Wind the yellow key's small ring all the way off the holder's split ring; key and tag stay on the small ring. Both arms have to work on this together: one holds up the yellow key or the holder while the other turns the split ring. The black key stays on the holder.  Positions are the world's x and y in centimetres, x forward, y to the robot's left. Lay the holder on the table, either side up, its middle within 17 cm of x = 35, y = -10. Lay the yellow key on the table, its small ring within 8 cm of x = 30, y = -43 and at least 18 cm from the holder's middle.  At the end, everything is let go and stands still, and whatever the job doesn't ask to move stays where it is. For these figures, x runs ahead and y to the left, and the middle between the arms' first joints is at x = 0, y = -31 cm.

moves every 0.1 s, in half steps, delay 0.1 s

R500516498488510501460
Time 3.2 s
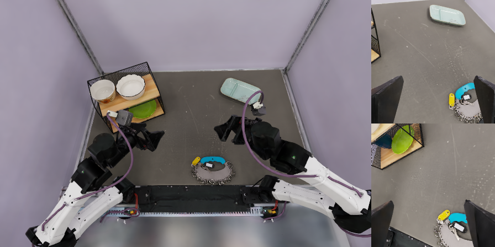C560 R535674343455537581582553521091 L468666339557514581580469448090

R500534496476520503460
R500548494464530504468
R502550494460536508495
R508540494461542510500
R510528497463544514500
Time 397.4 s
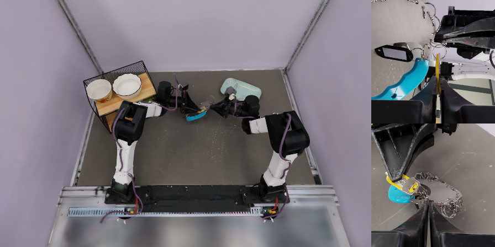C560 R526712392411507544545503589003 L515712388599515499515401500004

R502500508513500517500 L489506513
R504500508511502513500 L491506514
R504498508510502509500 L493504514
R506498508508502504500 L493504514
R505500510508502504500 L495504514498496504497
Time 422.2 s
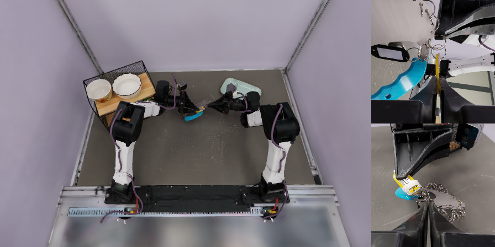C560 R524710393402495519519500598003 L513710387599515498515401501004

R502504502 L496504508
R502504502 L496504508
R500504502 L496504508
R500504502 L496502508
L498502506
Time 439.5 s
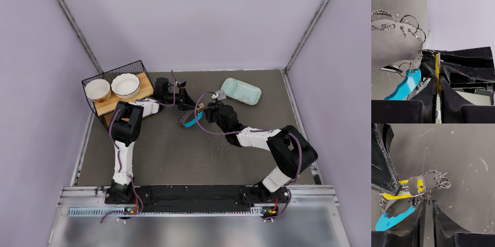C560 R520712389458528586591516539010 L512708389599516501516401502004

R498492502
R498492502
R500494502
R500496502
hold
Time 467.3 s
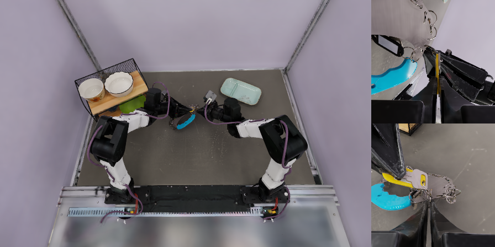C560 R510714388418522552553495585004 L502708385583541539525412540004

hold
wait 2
R502502500504500506500 L498504500
R502504498509500517500 L498506500
R502504500515500523500 L496506502
R500504502518500529500 L494508504
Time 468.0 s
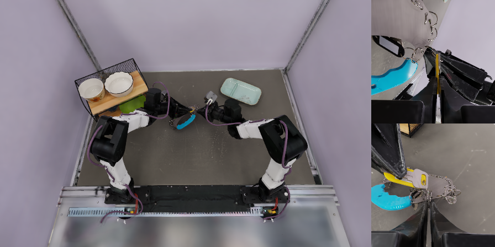C560 R510714388417519553553495584004 L502708385583541538525412540004

R500504506520500531500 L494508506
R502500504522500533500 L494506506
R504494504519498525500 L494502506
R506490502513498517500 L496498504
R506488502510500509500 L496496504
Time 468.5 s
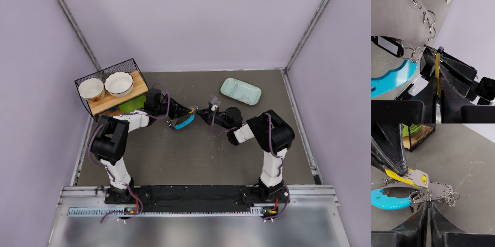C560 R509716388416502554554496584004 L502710385583541538525412541004

R506490504508500506500 L496496504
R506490504508500506500 L496498506
R506492504508500504500 L498498504
R506494504508500504500 L498498504
R504498502506500502500
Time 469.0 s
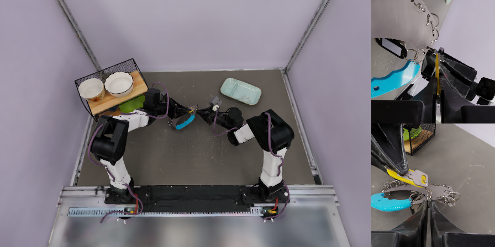C560 R510715388416499554554496584004 L501710386582541539525412541004

hold
hold
hold
hold
hold
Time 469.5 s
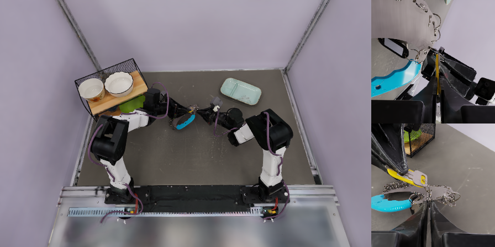C560 R510715388416497554554495584004 L501710386582541539525412541004

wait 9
L504492498
L506486496
L510482497
L512476495
L510476495
L510474495
L508474494
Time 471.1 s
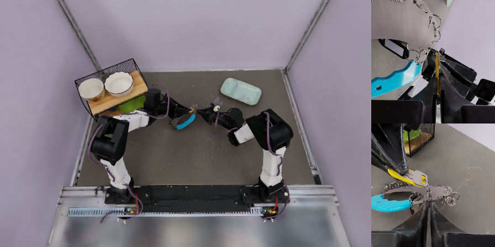C560 R510715388416497554554495584004 L501710386582542540525412541004

L508474494
L508474492
L508474492
L508476494
L508476494
L508478496502504496497
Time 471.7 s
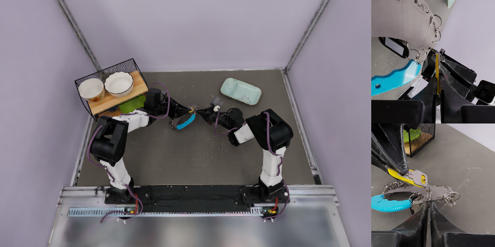C560 R510715388416497554554495584004 L501710386580544540526413542004

L508480494504504496497
L508482496504504496497
R498504500 L506484498504504496497
R498506500 L506488498504504496497
R498506500 L506488498504504496497
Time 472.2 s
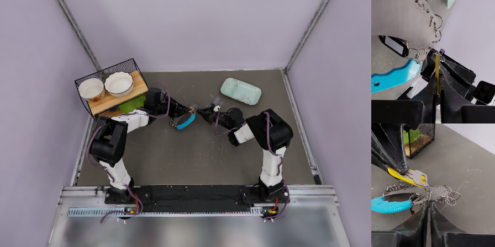C560 R510714388416496554554494584004 L501709386580544540526414543004

R498506500 L506488498504504496497
R498506500 L506488498504504496497
R500506500 L506488498504504496497
R498506500 L506488498504504496497
R500506500 L506490498504504496497
R498506500 L506490498504504496497
R498506500 L504490498
R498504500 L504492500
R498504498 L502492500
R498504498 L502494500
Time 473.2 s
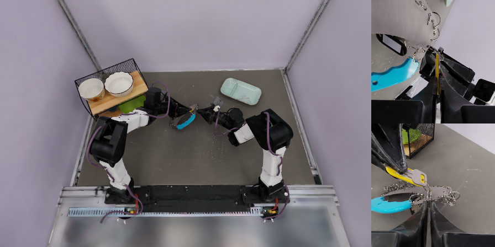C560 R510714389416496554554495584004 L502708386581543540526413542004

R498504498 L502494500
R498504498
hold
hold
L498504502
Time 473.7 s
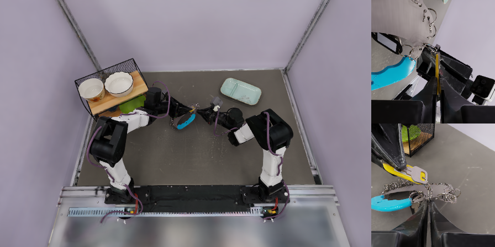C560 R510715389416497554554495584004 L502707385582542539525412540004

L496504502
L496504502
L496504502
L498504502
L498504502
L498504502
R502494498500500502505 L498504502
R504490496 L498504502
R504488494 L498504502
R504484492 L498504502
R507480490 L498504502
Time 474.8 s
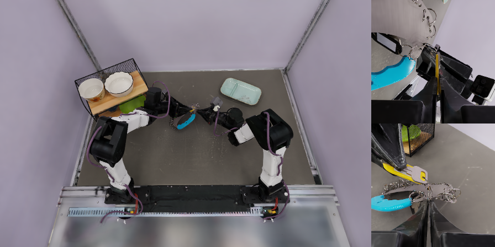C560 R510715389416498554554496584003 L503707385582541539525412540004

R507478488 L498504502
R509474488 L498504502
R509472490 L496504502
R506474492 L496506504
R506476492506500502500 L496508504
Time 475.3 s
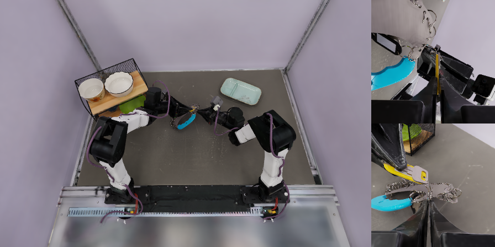C560 R511714388416500554554497584003 L503706385583541539525412540004

R506478492506500504500 L496508504
R506478494506500504500 L496508504
R506478494508500504500 L496508502
R506478494508500504500 L498508502
R504478494508500504500 L498508502
R504478496508500504500 L496508504
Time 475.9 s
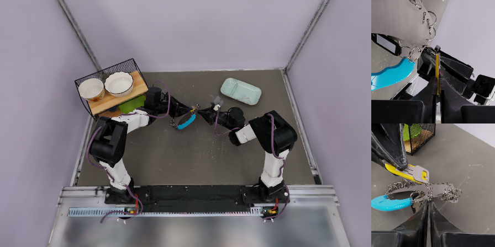C560 R511714387416500554554497584003 L503706385583540538525412539004

R502480500508500504500 L494508504
R500480502506500504500 L494508506
R500482502506500502500 L494508506
R500482502506500502500 L494508506
R500484502 L494508504
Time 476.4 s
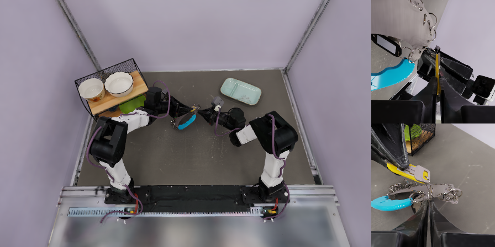C560 R512713387416499554554497584003 L503706385583540538525411539004

R500486502 L494510504
R498488502 L494510504
R498488502 L494510502
R498488502 L494510502
R498488502 L494510502
R498490502 L496510502
R498490502 L496510502
R498492502 L496510500
R500492502 L496508500
R498494502 L498508500
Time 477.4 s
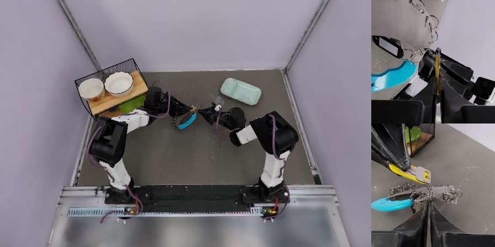C560 R512712387416498555555496584003 L503706385583540539525411539004

R500494502 L498508498
R500496500 L498508498
L500508496
L500508496
L500508496
L500508496
L500506494
L500506494
L500506494
L500506496
R500496500 L502506494
R502494500 L502506496
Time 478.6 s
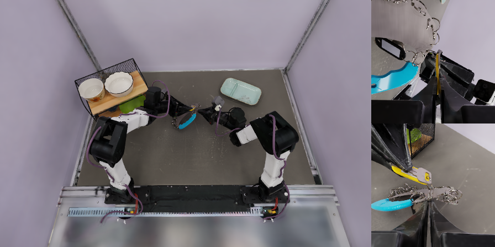C560 R512712387416497554555495584003 L502706386582541540525412540004

R504490498 L502504496
R504492498 L504502494
R504492498 L504502494
R504490498 L504502494
R504490498 L504502494
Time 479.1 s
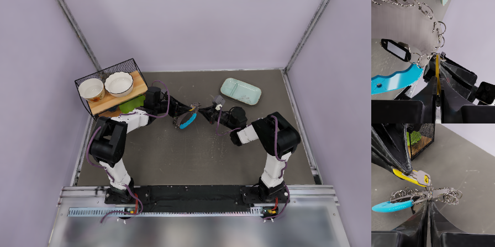C560 R512710387416497554554495584003 L502706386582542540525412540004

R504490498 L504502494
R502494498 L504502494
R502496498 L504502494
L504502494
L504502494
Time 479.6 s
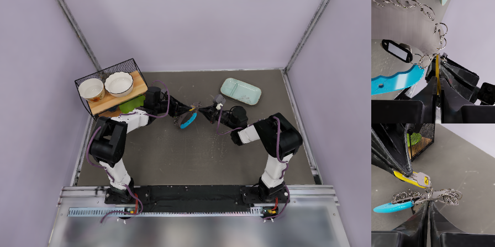C560 R512709387416497554554495584003 L502706386582541540525412540004

L504502494
L504502494
L502502494
L502504496
L502504496
L502504496
L502504496
L502502496
L502502496
L502502496
L502502498
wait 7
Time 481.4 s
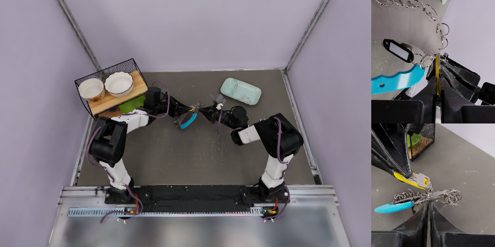C560 R513708386416497554554495584003 L502706386582541540525412540004

hold
hold
hold
L500496502
L500496502
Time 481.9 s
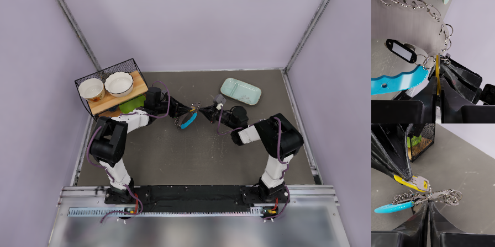C560 R513708386416497554554495584003 L502707386582542539525412541004

L500496502
R500498500498500500490 L500490502
R500492500 L500486502
R500484500 L500478500
R500476500 L500470500
R500470502 L500462500
R498464504 L500456500
R498462504 L498454498
R498460506 L496452498
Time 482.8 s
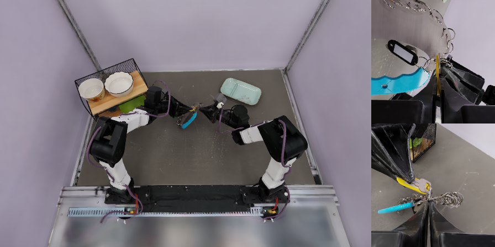C560 R513705385416498554554496584002 L503706385582542538525413541004

R496464508 L494454498
R495466510 L494458500
R493472512 L494464502
R495476512 L494468502
R495478512 L494470504
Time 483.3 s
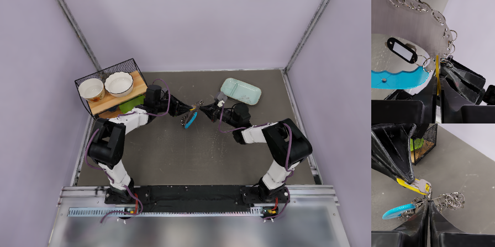C560 R513702385416499553554496584002 L503703385582542538526413542004

R495478512 L494470504
R495480514 L496472504
R495482514 L496476506
R495490510 L498484504
R498498506 L498492502
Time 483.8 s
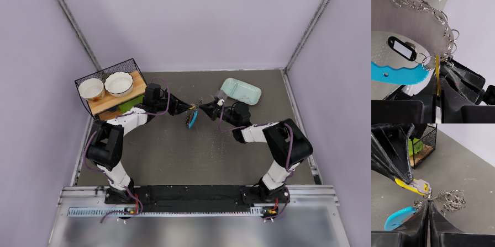C560 R512699386415496553553495584002 L502700385581542540525412541004

R500504502
R500504502
R500504502
R500504502
R500504500
